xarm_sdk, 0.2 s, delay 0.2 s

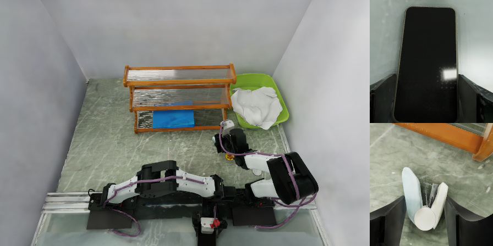R 282 -200 21, 75 30 -59, 38 -92 1, 47. L -136 -98 18, -91 6 -42, 6 100 0, 78. Camera -186 9 956, 53 -3 -85, -2 -100 2
right.set_servo_cartesian([282.1, -200.4, 20.9, 179.2, -54.1, 23.0])
right.set_gripper_position(456)
left.set_servo_cartesian([-135.5, -98.4, 18.5, 179.8, -65.3, 176.5])
left.set_gripper_position(759)

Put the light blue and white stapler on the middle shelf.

right.set_servo_cartesian([282.1, -200.5, 20.9, 179.2, -54.0, 23.0])
right.set_gripper_position(384)
left.set_servo_cartesian([-136.5, -91.7, 4.5, 177.3, -63.8, 177.7])
left.set_gripper_position(359)
